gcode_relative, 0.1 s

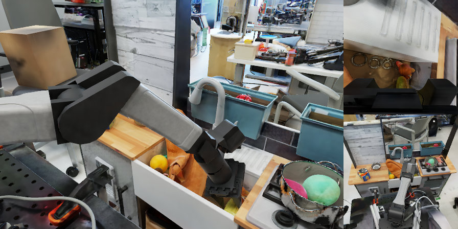R 545 -257 93, 47 -25 -85, 18 -91 37, 46. Camera 117 -406 599, 68 56 -47, 64 -77 0

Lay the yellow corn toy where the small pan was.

G91 G1 X0.3 Y0.4 Z0.0 A0.0 B0.0 C0.0 S45.5
